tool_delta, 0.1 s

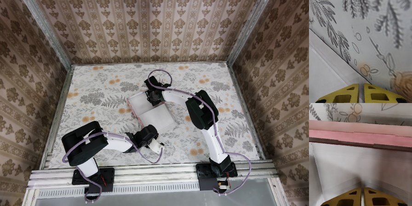R -12 906 587, -24 87 43, 43 50 -76, 0. L 16 922 348, 46 75 48, -50 66 -56, 0. Camera 935, 1 86 52, 100 -1 0

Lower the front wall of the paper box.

R501504502498501501500 L496529501488498502500
